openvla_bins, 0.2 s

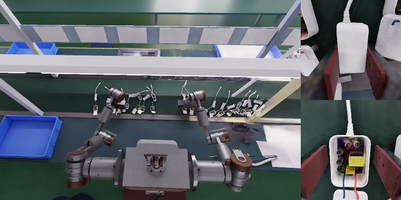R 305 72 1540, 2 30 95, 100 3 -3, 50. L -275 91 1527, 3 50 86, 99 13 -11, 24. Camera 1393, -2 -50 -86

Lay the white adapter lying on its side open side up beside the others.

128 125 121 128 128 126 151 127 123 119 126 127 127 36
